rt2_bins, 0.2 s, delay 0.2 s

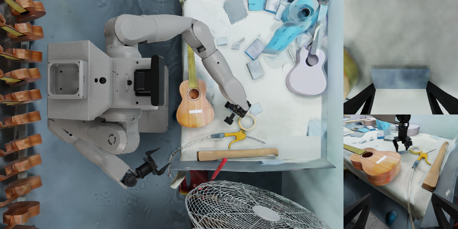R 160 -334 198, 79 52 -33, 56 -83 2, 89. L 563 -78 14, -1 1 -100, -83 56 1, 74. Camera 185 -120 1992, 1 0 -100, 100 0 1

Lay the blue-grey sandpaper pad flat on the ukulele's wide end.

0 128 128 128 128 128 128 4 117 127 153 128 129 125 57
